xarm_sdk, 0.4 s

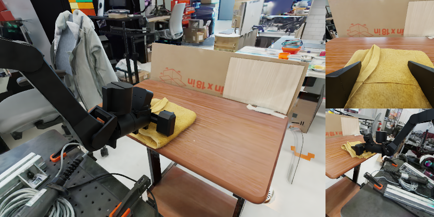R 551 -1 32, 95 9 -29, 9 -100 -1, 86. Camera 205 -332 341, 62 57 -53, 64 -76 -6
arm.set_servo_cartesian([551.0, -1.2, 32.1, -177.8, -73.4, 3.0])
arm.set_gripper_position(850)

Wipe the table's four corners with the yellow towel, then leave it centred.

arm.set_servo_cartesian([552.9, -29.0, 29.3, -177.5, -72.6, 1.7])
